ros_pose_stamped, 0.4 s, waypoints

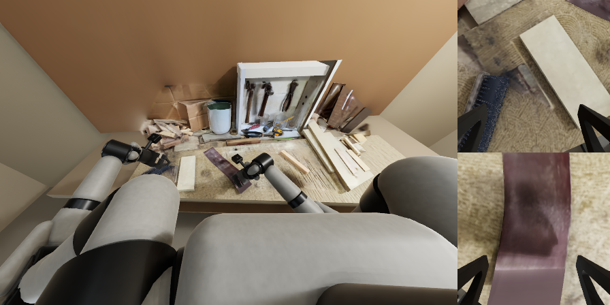R 446 -1 51, 31 26 -91, 63 -78 -1, 89. L 487 409 156, 49 -22 -84, -42 -91 -1, 89. Base. Camera 63 63 646, 70 0 -72, 0 -100 -1
right_pose: {position: {x: 0.4459, y: -0.0013, z: 0.0508}, orientation: {x: -0.923, y: -0.324, z: -0.196, w: 0.073}}
right_gripper: {position: 0.0889}
left_pose: {position: {x: 0.4866, y: 0.4087, z: 0.1562}, orientation: {x: 0.938, y: -0.205, z: 0.275, w: 0.057}}
left_gripper: {position: 0.0891}
base: {forward: 0.0000, left: 0.0000, turn_left: 0.000}

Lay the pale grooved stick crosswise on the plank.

right_pose: {position: {x: 0.4460, y: -0.0014, z: 0.0508}, orientation: {x: -0.922, y: -0.324, z: -0.197, w: 0.073}}
right_gripper: {position: 0.0900}
left_pose: {position: {x: 0.4866, y: 0.4089, z: 0.1561}, orientation: {x: 0.938, y: -0.204, z: 0.275, w: 0.057}}
base: {forward: 0.0183, left: -0.0001, turn_left: 0.000}
